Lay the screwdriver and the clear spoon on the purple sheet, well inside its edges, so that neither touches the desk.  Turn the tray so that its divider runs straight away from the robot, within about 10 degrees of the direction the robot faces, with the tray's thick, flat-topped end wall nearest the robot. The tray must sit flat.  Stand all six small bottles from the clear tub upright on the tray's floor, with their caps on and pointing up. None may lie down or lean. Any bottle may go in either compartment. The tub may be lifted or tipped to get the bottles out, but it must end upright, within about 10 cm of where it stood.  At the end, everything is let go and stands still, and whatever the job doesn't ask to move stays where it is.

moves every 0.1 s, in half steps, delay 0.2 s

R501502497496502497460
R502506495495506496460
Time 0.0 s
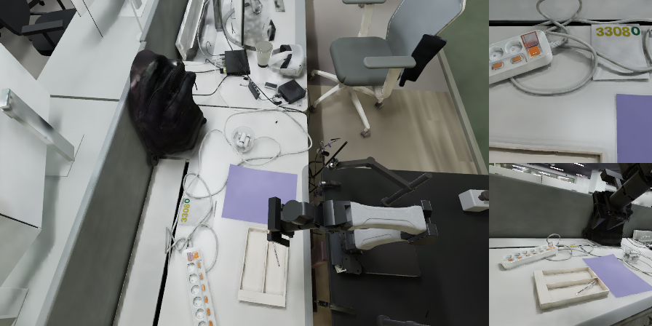C563 R521726299427569505507501600074

R507518484483518486468
R514534476473530476490
R517554461460546465507
R518568454453560457500
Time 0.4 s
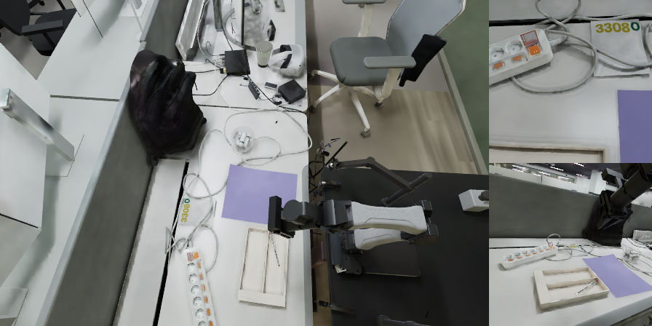C563 R522726299429571505511505599025

R521576447454574455500
R520572445457584455500
R519570444467592457500
R517570445474598457500
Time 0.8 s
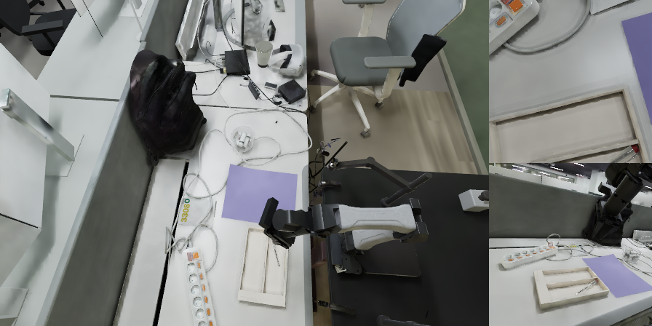C563 R527735291449586504540519590028

R516572446485602460500
R516574447493606463500
R514566456501596470500
R509558463507588476500
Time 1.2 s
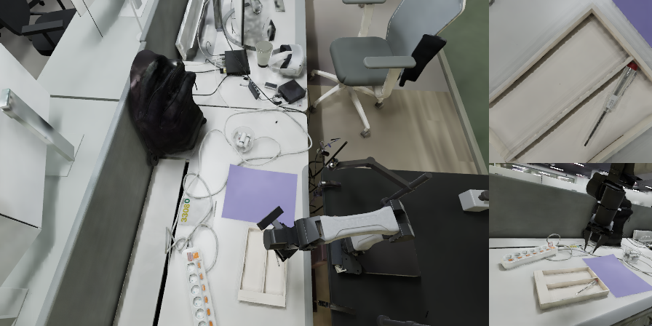C563 R533745282476596510578513561028

R502542478509566483500
R498530488509548491500
R496520497507528496500
R498516501507516496500
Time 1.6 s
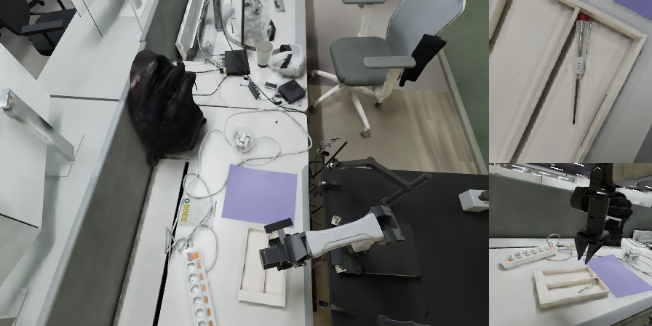C563 R535752276494598518596501528028

R504516503506508494500
R504516503505504493500
R505516502505502493500
R505516502505502493500
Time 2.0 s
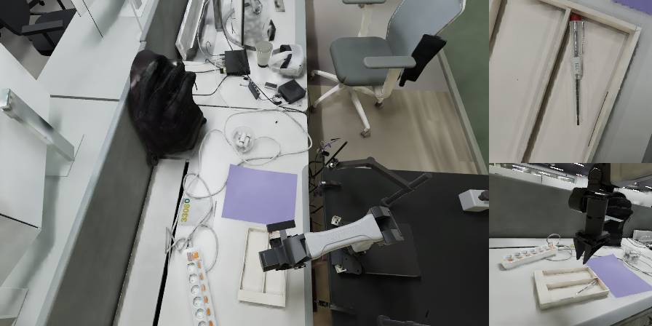C563 R534753275494598519598502519028

R505514502503502494500
R504510503
R503506501
R503504501
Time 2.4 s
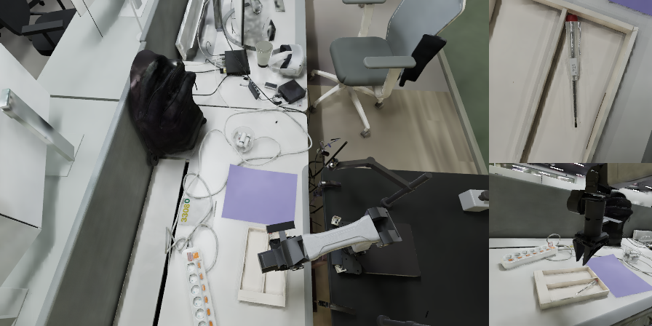C563 R534754275497598521598500518028

R503502501
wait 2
R501508506503498501500
R501514513505498502500
R499538539517496502500
R498562563527496503500
R505584587538494499500
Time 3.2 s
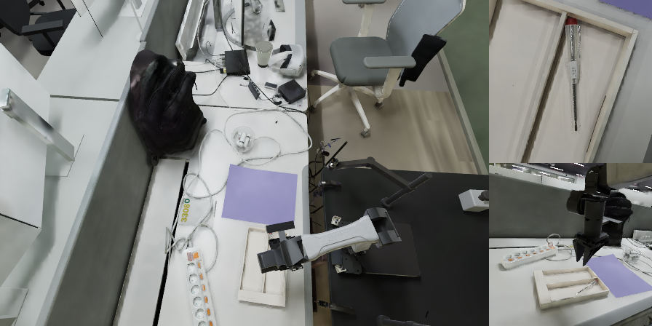C563 R533755276495597522598500518028

R505592605545494498500
R508594601542494497500
R515588588537494496500
R519576563526494493500
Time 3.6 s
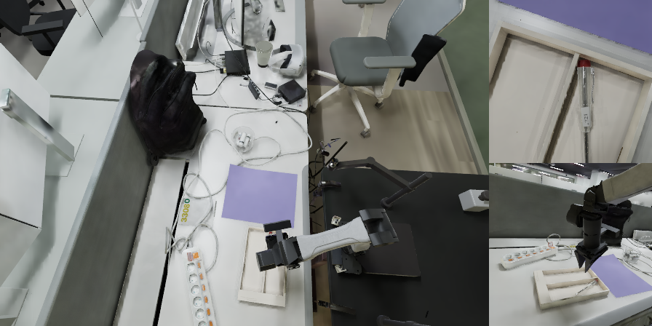C563 R530767286489592537598503520028

R522568543516496491500
R522560527509498491500
R522556520506498490500
R520552516504498491500
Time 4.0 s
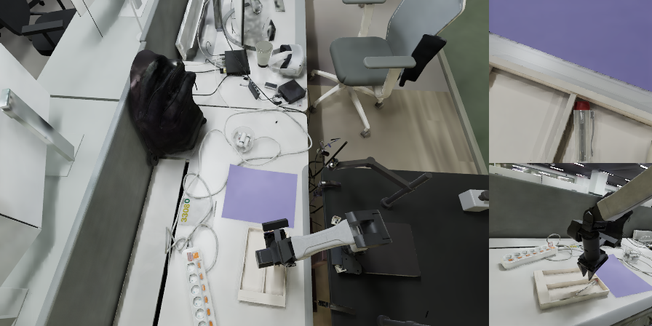C563 R530779293487587547598502522028

R522548515503498494500
R522536515502498492500
R524526514502500492500
R518516513502500495500
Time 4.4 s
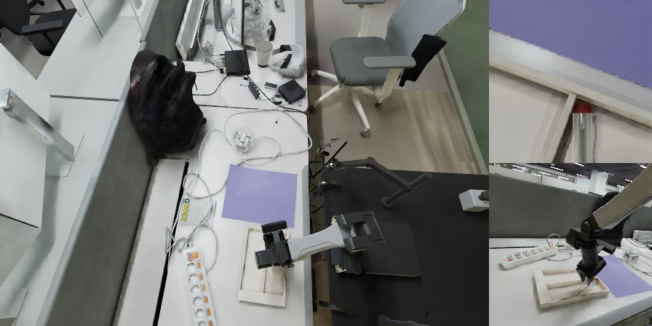C563 R530785294488587548597501523028

R518512513
R518512513
R517512511
R516510512
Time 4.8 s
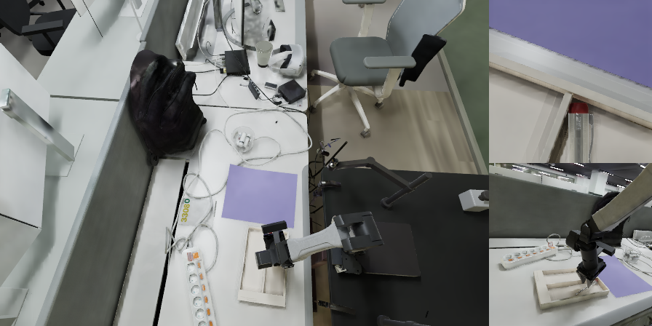C563 R530787294488587549597500523028

R515508510
R508504507
R504500503
hold
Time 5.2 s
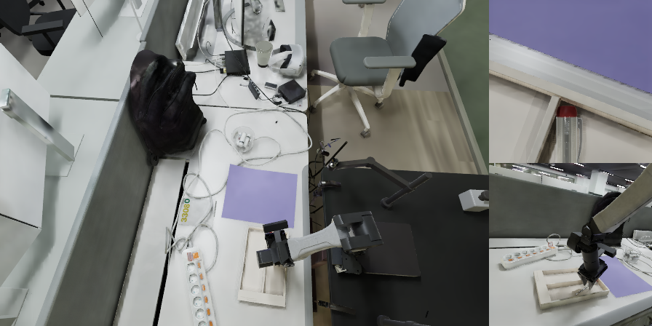C563 R533788295490587549597498522028

hold
R498500501500500500472
R498498501500500500472
R498498501500500500487
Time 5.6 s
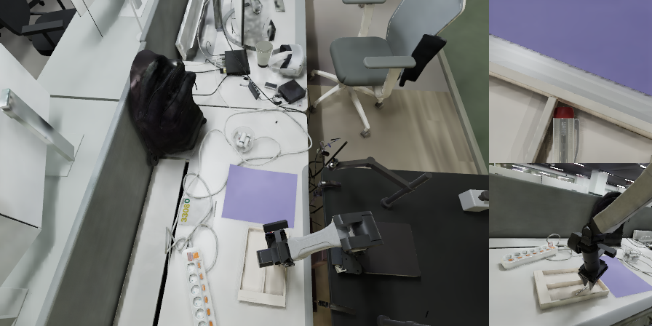C563 R533788295490587549597498523020

R497498499500500500490
R497498499500500500490
R497498499500500500490
R497496499
R499492498
R498472497
R497454495
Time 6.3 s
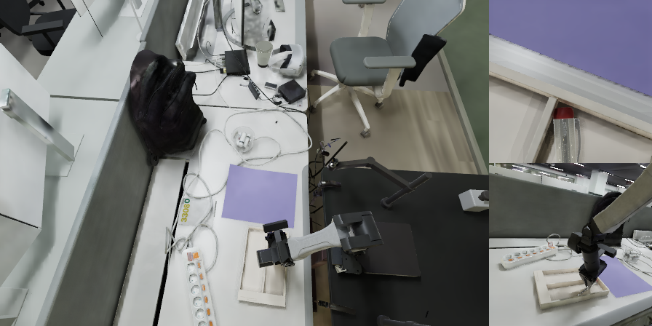C563 R533788295490587549597498523010

R487424489497498506490
R472396483496498514490
R464396506486486512490
R461412529478474505490
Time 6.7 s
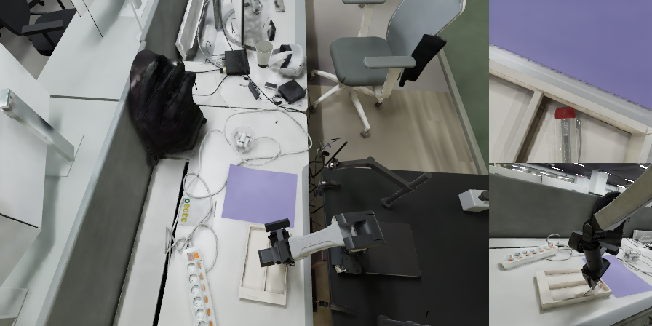C563 R538786296497586550597490523010

R466442578469450494490
R468462612463426486490
R469478634464400493490
R464486637468382500490
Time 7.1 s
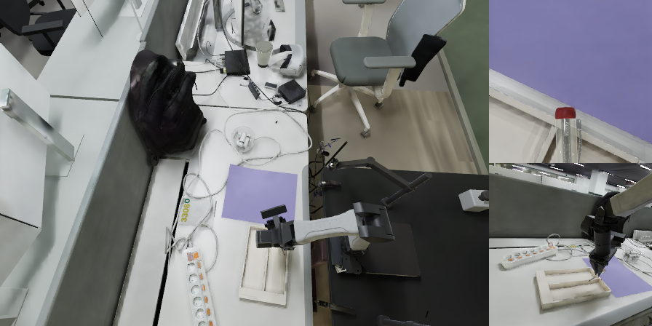C563 R533773306493591541595493531010

R464500632482370508490
R465510630491366517490
R463514619505372525490
R458516613513380532490
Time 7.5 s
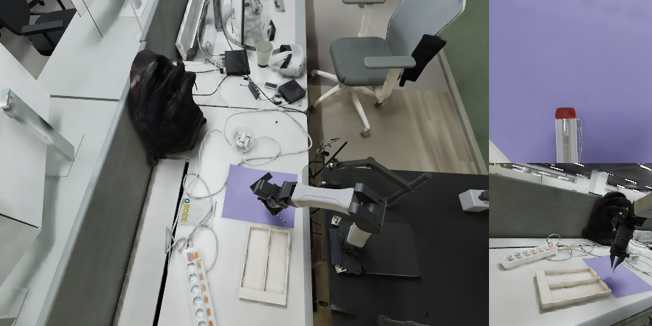C563 R530773333479595522573500569010

R460528580516404528490
R464540554515424523490
R470548521509450516490
R486560499502468508490
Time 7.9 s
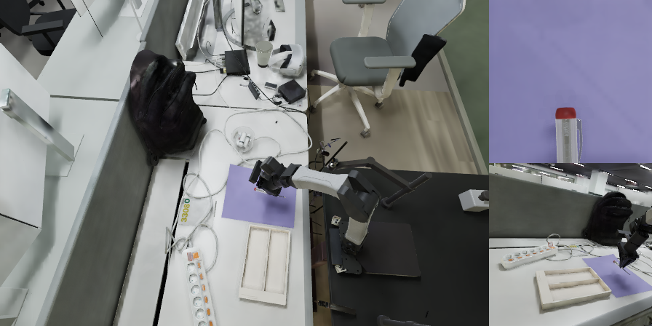C563 R526777352458590513532501595010

R499560482496482500490
R507554480492490498490
R505534484493494499490
R500522488494494501490
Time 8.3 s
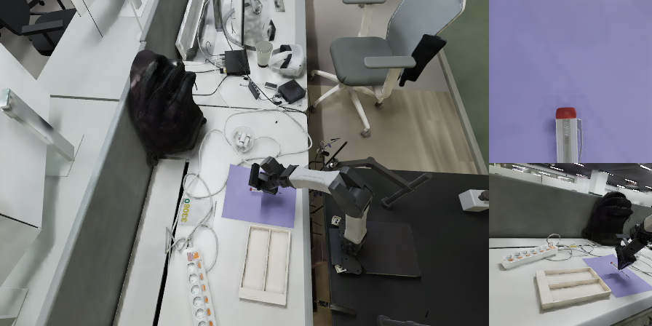C563 R523784355452587510517498599010

R500516488494496501490
R500516488496496500490
R500514488
R501514486495498498490
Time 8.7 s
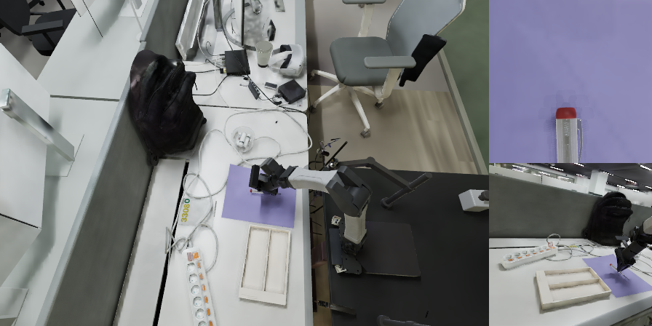C563 R524786355452587509515499599010

R503514485495498498490
R502514487
R501508490
R497504495
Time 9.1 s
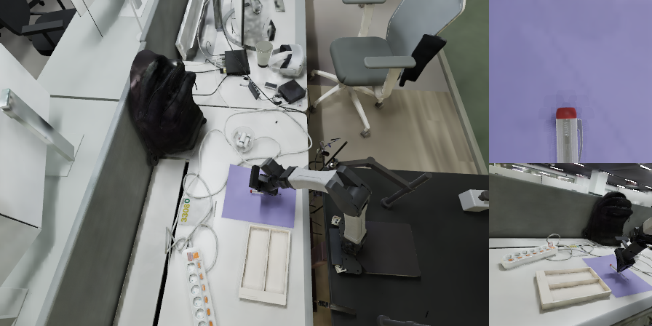C563 R524787354452587508515499599010

R496500497
R496498497
hold
hold
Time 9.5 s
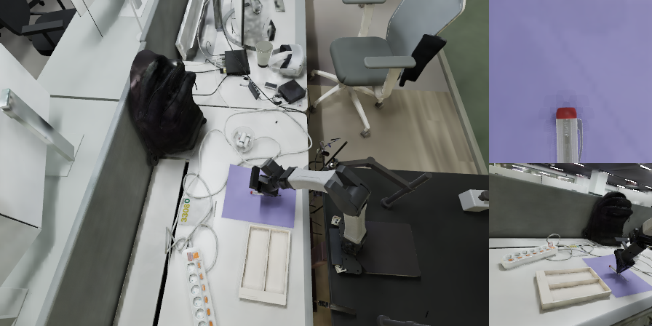C563 R524788353452588506514501599010

R500498500500500500533
R500500500500500500533
R498498501500500500528
R500500500500500500507
hold
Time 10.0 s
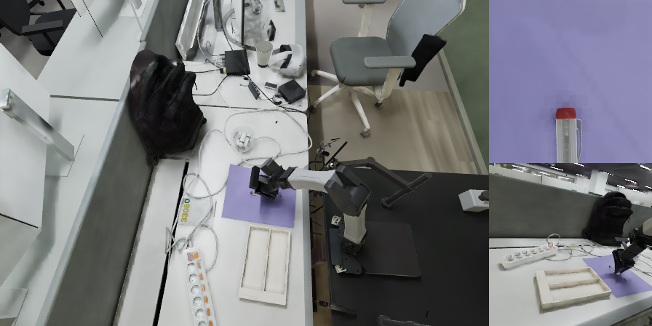C563 R524788353452588506514501599040

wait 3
R500496500
R500490500
R499470498
R499452498498502501500
R490428485494512501500
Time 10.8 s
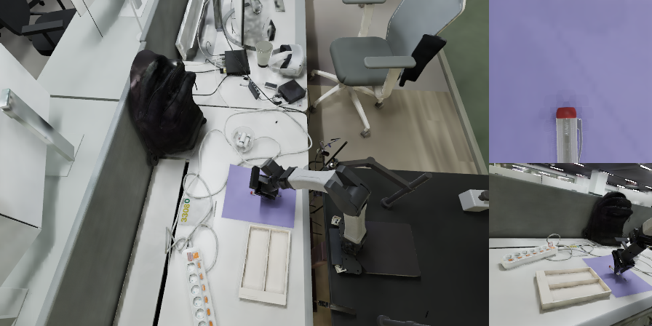C563 R525788353453588506514501599042

R476402477491522505500
R461392446483544503500
R456398417474562498500
R462420386468582488500
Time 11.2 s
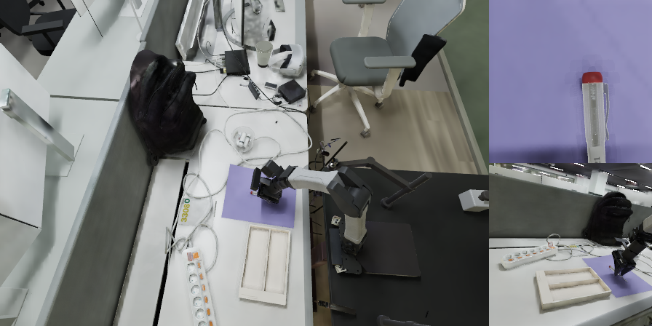C563 R529787347461592499518509598042

R468436373464594481500
R469444366471606477500
R466446365477612476500
R464452362486616476500
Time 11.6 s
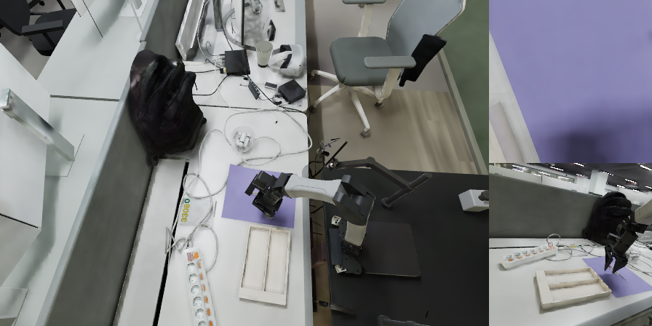C563 R528778325474596490553522582042

R468462360492620473500
R471476361499622473500
R470484363507622476500
R470502389513608482500
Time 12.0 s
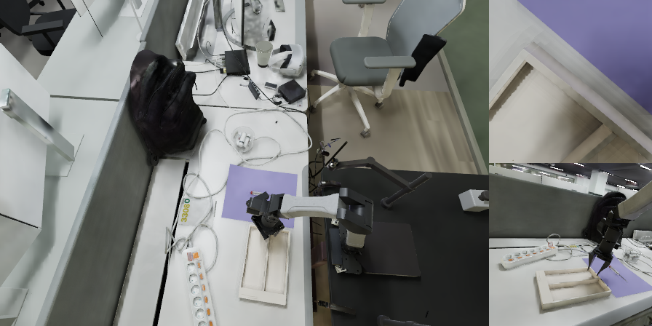C563 R526776302489599490585515551042

R470518414514596488500
R471540457512572493500
R478558485510550497500
R488558502508530498500
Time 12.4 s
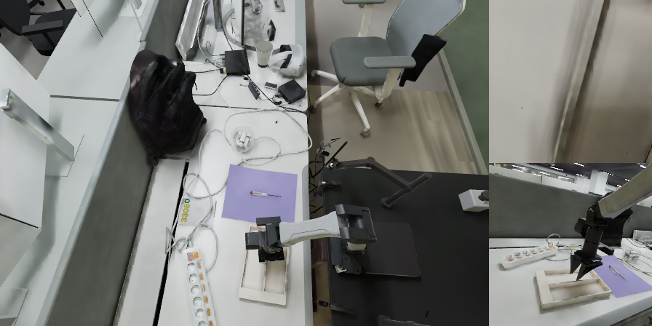C563 R525777278501600496600499503042

R502550508507518496500
R503532505507510496500
R502518503506506499500
R500510504504504500500
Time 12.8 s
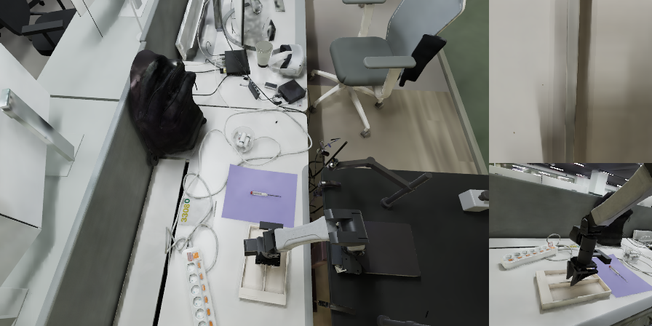C563 R523786277502600498599498487042

R502506503
R502506503
R502506503
R502504503
